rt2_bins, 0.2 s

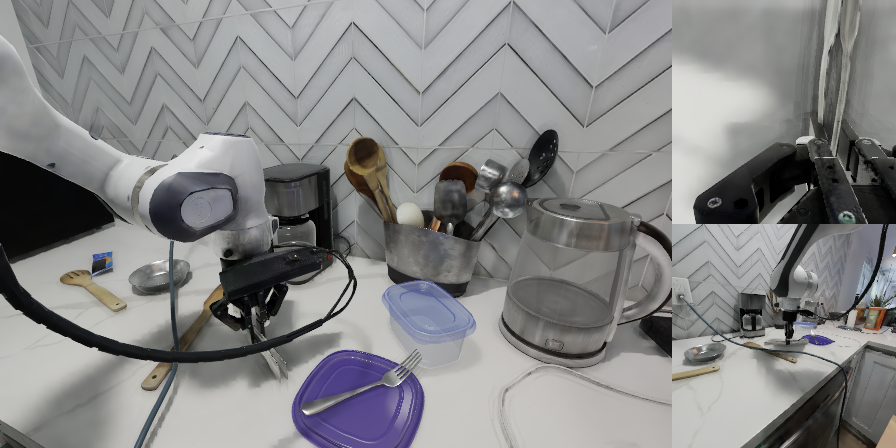R 566 -40 19, 1 0 -100, -91 40 0, 14. Camera 245 -421 405, 78 51 -36, 53 -85 -3

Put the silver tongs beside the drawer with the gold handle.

0 128 128 147 128 128 128 255
